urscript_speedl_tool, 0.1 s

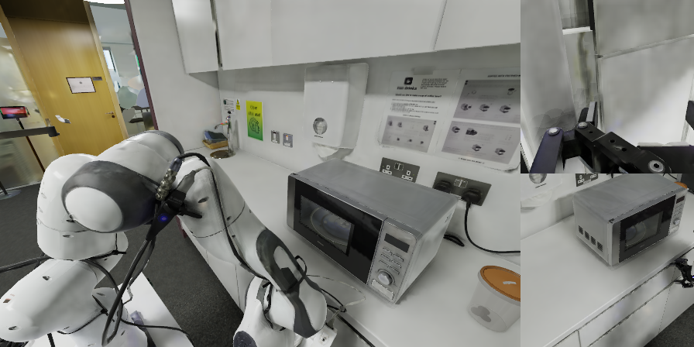R 151 688 432, 57 57 59, -47 82 -33, 88. Camera 593, -1 42 91, 100 3 0

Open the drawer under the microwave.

speedl(in_tool([-0.001, 0.046, -0.016, 0.00, 0.00, 0.00]), a=5)
rq_move(0)
